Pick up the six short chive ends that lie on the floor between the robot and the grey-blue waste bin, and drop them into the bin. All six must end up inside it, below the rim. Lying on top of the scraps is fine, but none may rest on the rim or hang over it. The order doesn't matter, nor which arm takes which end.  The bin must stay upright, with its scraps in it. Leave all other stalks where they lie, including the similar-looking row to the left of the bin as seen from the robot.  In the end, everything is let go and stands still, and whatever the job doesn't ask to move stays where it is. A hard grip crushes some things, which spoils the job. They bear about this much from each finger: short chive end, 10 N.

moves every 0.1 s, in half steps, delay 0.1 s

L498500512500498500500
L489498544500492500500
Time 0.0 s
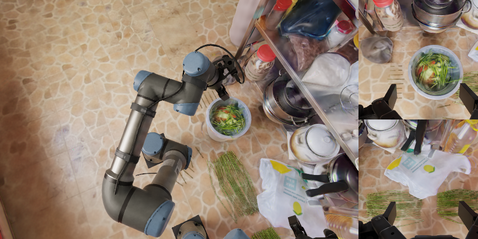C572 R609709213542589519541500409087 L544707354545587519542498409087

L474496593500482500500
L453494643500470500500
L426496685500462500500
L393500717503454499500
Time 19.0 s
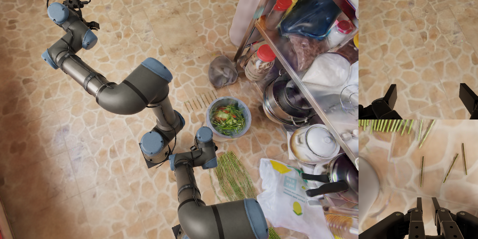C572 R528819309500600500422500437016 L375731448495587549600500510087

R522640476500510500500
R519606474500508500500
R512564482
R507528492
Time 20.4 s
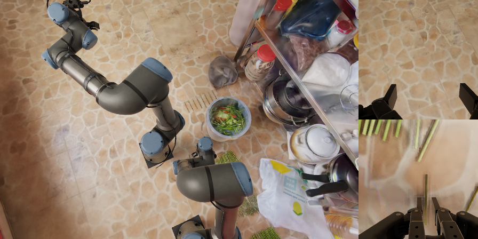C572 R532848304500600500419500442016 L375731448495587549600500510087

R499510502
R500506500
R500506500
R499502502500500500488
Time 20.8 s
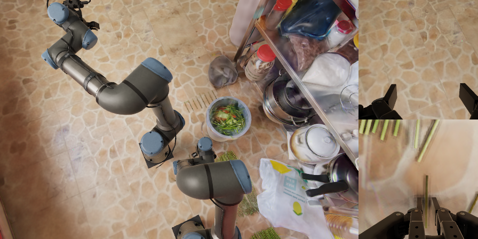C572 R532850304500600500419500442016 L375731448495587549600500510087

R500502500500500500488
R499500502500500500489
hold
hold
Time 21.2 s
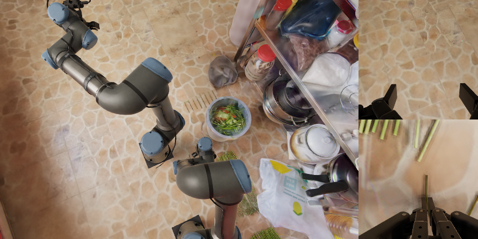C572 R532850304500600500419500442004 L375731448495587549600500510087

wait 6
R500488500
R500476500
R500464500
R500464500
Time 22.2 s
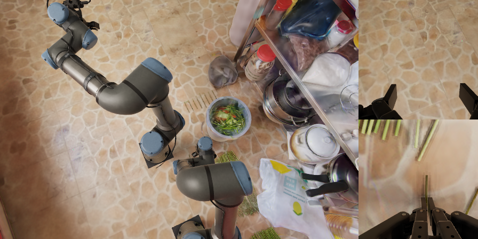C572 R532848304500600500419500442005 L375731448495587549600500510087

R500478500
R500490500
hold
hold
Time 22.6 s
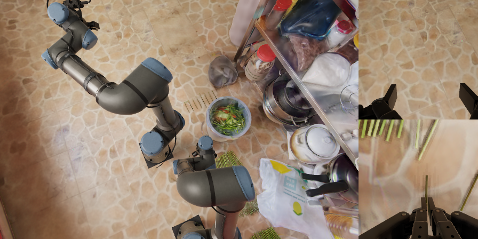C572 R532844304500600500419500442005 L375731448495587550600500510087

hold
R499490502
R495464509
R489428517
R482390524
R478360520
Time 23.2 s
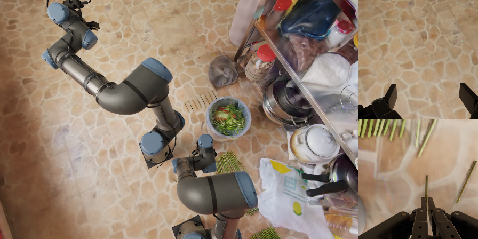C572 R531836306500600500419500442005 L375731448495587550600500510087

R477336513
R479322497
R482318483
R484324466
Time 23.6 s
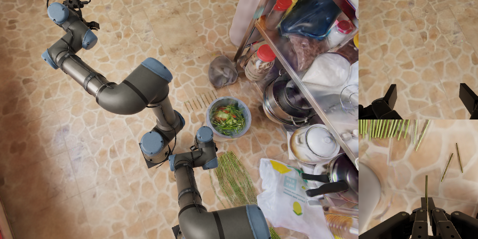C572 R527803306500600500419500442005 L375731448495587550600500510087

R490338456
R493362451
R496394457
R497434471
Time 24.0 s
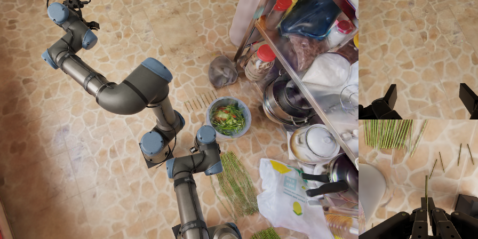C572 R525777298500600500419500442005 L375731448495587550600500510087

R500470488
R499492497
hold
hold
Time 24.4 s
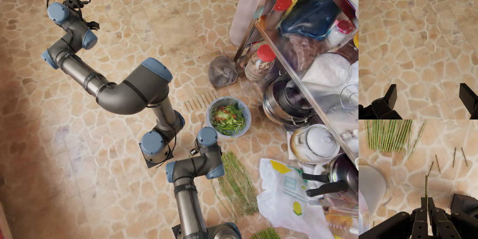C572 R525773297500600500419500442005 L375731448495587550600500510087

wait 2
R506496515
R527494551
R556496601
R590506643
R620520664
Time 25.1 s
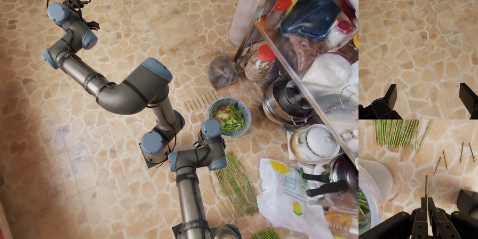C572 R533772312500600500419500442005 L375731448495587550600500510087

R643536663
R649548643
R634550610
R593540567
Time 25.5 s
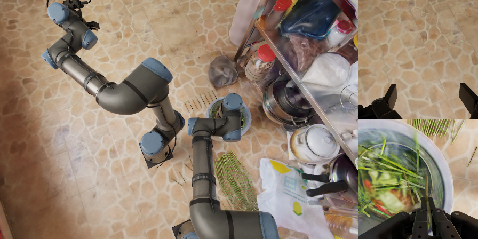C572 R559779339500600500419500442005 L375731448495587550600500510087

R544522528
R511508506
hold
hold
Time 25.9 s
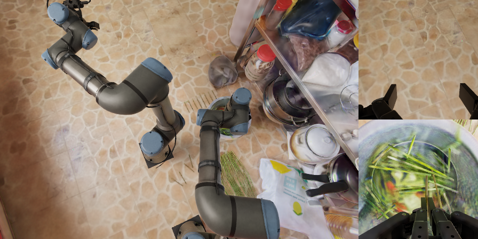C572 R564782342500600500419500442005 L375731448495587550600500510087

hold
R500498500500500500514
R500496500500500500511
R500496500500500500511
hold
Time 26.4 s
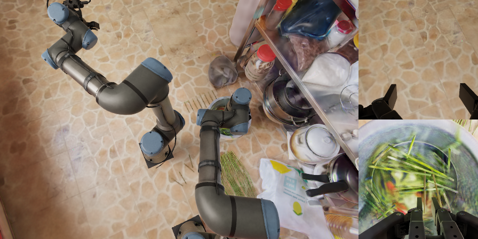C572 R564782342500600500419500442016 L375731448495587550600500510087

hold
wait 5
R490494485
R464480446
R431470394
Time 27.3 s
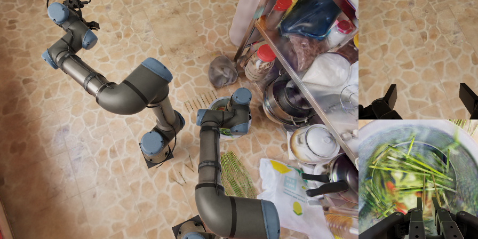C572 R563781341500600500419500442016 L375731448495587550600500510087

R411468351500502500500
R412478336
R431490348
R456500394500502500500
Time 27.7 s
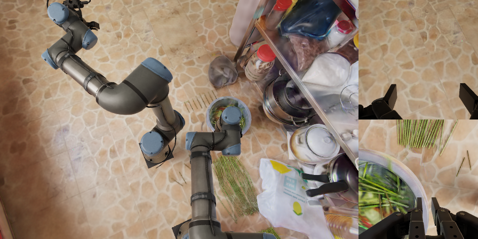C572 R549776315500600500418500443016 L375731448495587550600500510087

R479502450
R495502488
hold
hold
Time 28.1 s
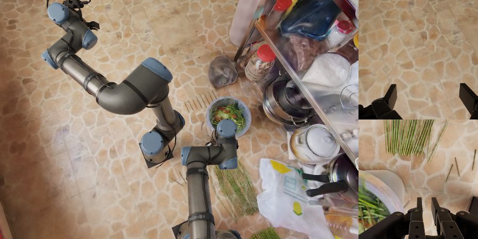C572 R545776306500600500418500443016 L375731448495587550600500510087

hold
R495510502
R484530505
R465560506
R446590502
R431614497
R420632488500502500500
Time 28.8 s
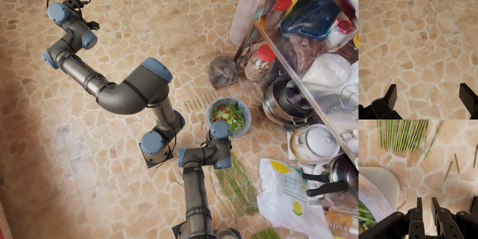C572 R536789306500600500418500443016 L375731448495587550600500510087

R411642474
R408648456498504499500
R411646438
R418640421
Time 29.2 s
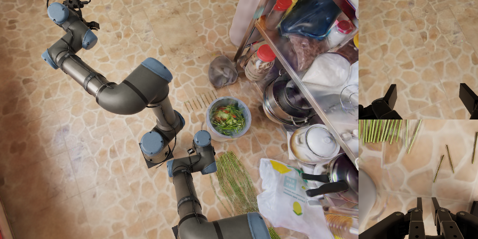C572 R522812301500600500417500445016 L375731448495587550600500510087

R427626408
R439610398500502500500
R452592396
R465572397500504500500
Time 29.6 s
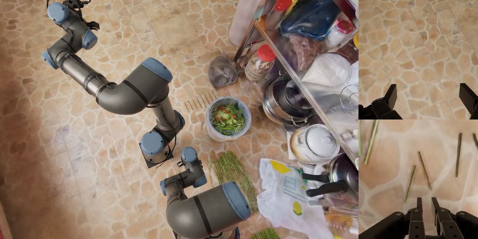C572 R508836283500600500416500446016 L375731448495587550600500510087

R477554405
R487540415
R493526430
R498516446
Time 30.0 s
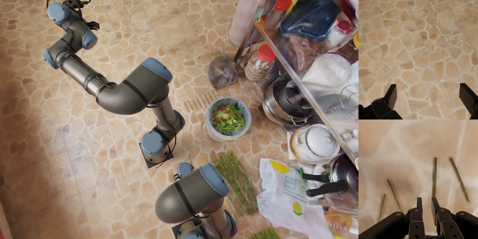C572 R505844267500600500415500447016 L375731448495587550600500510087

R499508468
R501504487
R500502496
hold
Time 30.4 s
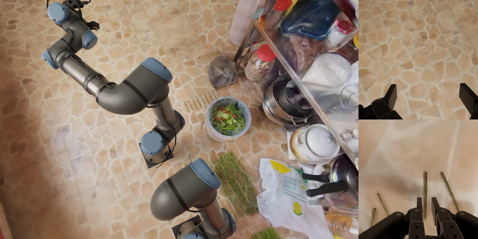C572 R505845263500600500415500447016 L375731448495587550600500510087

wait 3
R501508498
R500516500
R498516499
R497512501
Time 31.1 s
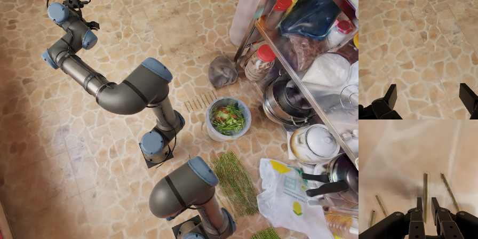C572 R505847263500600500415500447016 L375731448495587550600500510087

R500510500
R500512500
R500510500
R499508502
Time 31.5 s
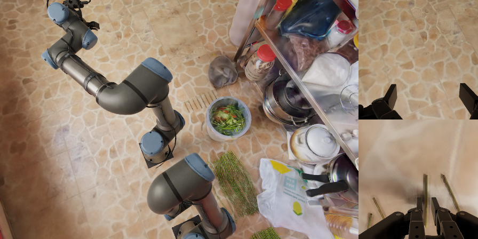C572 R505849263500600500415500447016 L375731448495587550600500510087

R499506502
R499502502500500500489
R500500500500500500489
R500500500500500500489
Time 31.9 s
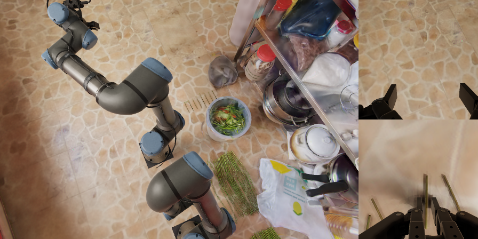C572 R504850263500600500415500447006 L375731448495587550600500510087

R499500502
hold
hold
hold
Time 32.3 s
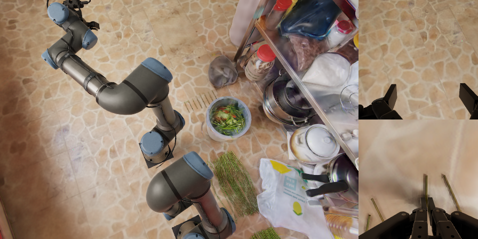C572 R504850263500600500415500447005 L375731448495587550600500510087

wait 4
R502488501
R502476501
R500466500
R501468498
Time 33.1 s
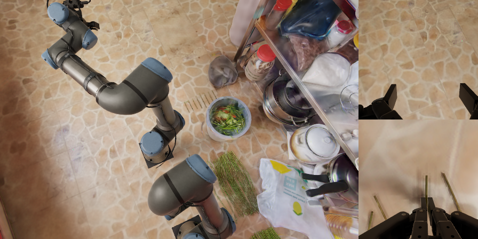C572 R504846263500600500415500447005 L375731448495587550600500510087

R501480498
R501492498
hold
hold
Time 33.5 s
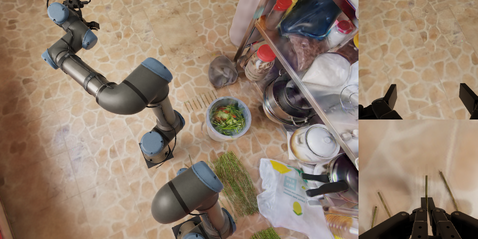C572 R505844263500600500415500447005 L375731448495587550600500510087

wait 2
R500498504
R500496516
R500490537
R505482557
R509468576
R517454589
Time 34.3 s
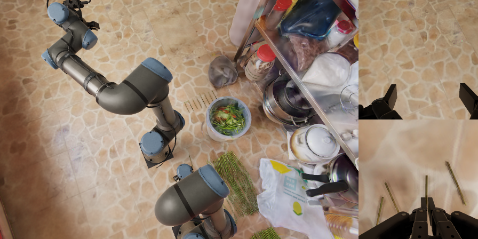C572 R505841272500600500415500447005 L375731448495587550600500510087

R526438599
R539422603
R551402603
R564384599
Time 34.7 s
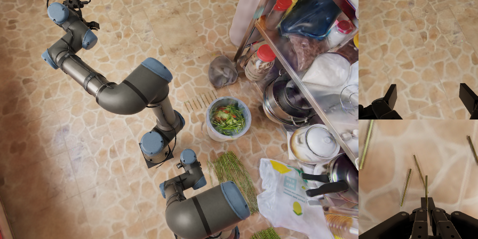C572 R510830287500600500415500447005 L375731448495587550600500510087

R575368589
R585358574
R590350556
R593350539
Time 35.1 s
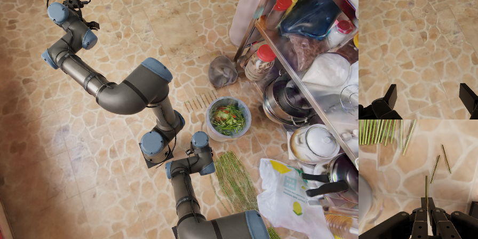C572 R524807302500600499415500447005 L375731448495587550600500510087

R588356523
R579370509
R567390498
R551416494
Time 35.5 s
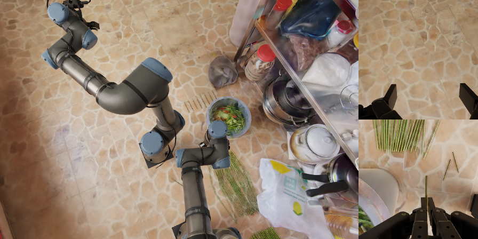C572 R541780306500600500415500447005 L375731448495587550600500510087

R531446494
R513476498
R504492500
hold
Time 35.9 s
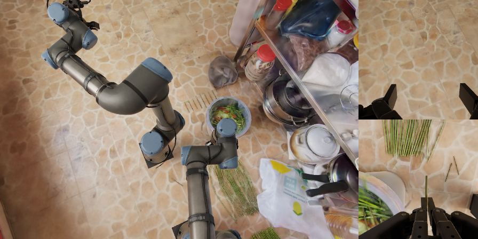C572 R545774305500600500415500447005 L375731448495587550600500510087

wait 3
R507498520
R529500568
R560510628
R589526670
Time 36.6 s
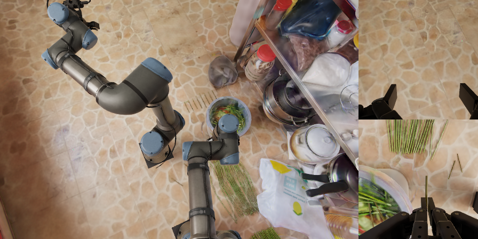C572 R548773313500600500415500447005 L375731448495587550600500510087

R607542675
R604552651
R578544600
R538524543
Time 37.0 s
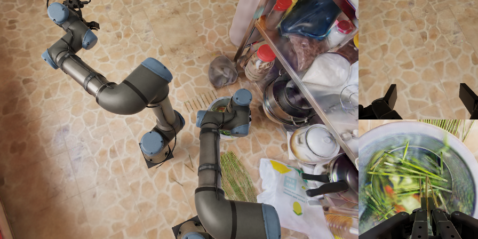C572 R567781344500600500415500447005 L375731448495587550600500510087

R509506509
hold
hold
hold
R500498500500500500514
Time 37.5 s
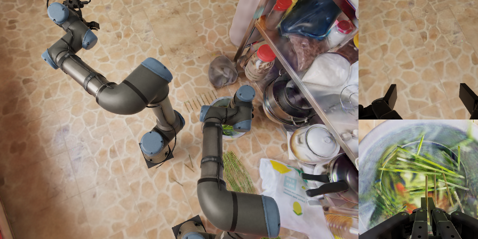C572 R568782345500600500415500447005 L375731448495587550600500510087

R500494500500500500511
R500494500500500500511
R500494500
hold
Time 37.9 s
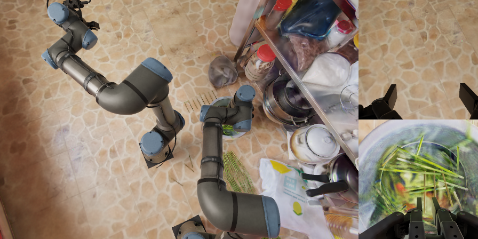C572 R568782345500600500415500447016 L375731448495587550600500510087

hold
hold
hold
R479494488
R427482458500504500500
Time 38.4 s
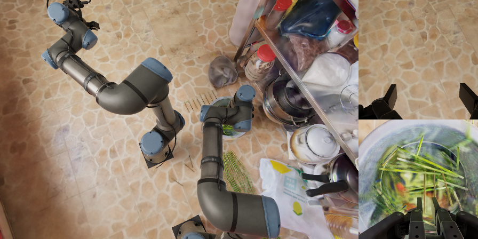C572 R568781345500600500415500447016 L375731448495587550600500510087

R366470415500508500500
R329468375500512500500
R335476352500512500500
R366490358500510500500
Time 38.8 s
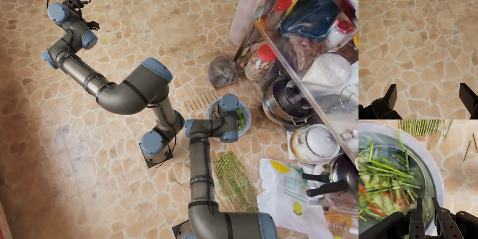C572 R545777329500600499413500451016 L375731448495587550600500510087

R414498398500506500500
R461502451
R491502488
hold
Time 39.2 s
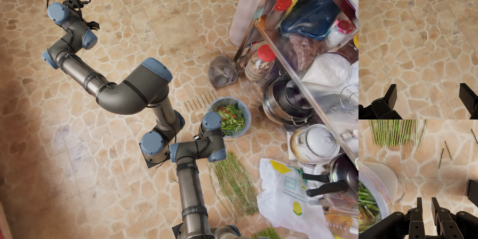C572 R530776313500600500411500454016 L375731448495587550600500510087

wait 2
R497510501
R492536502500502500500
R484572505500506500500
R475608504500508500500
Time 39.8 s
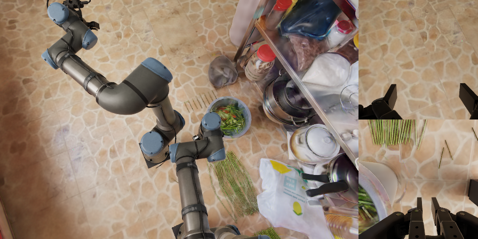C572 R529781313500600500410500456016 L375731448495587550600500510087

R469634499500508500500
R467652486500510500500
R465662472500510500500
R467662457500512500500
